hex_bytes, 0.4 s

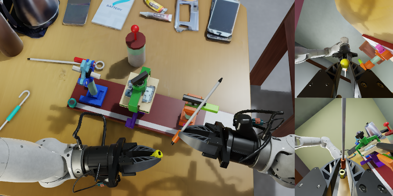R 78 664 204, -97 -12 22, 10 61 78, 12. L 19 713 168, 99 -16 1, 9 60 79, 20. Camera 834, 0 91 41, 100 0 0

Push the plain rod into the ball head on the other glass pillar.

8267FB8468368D2860FFF77580B8847CE77578AFFF
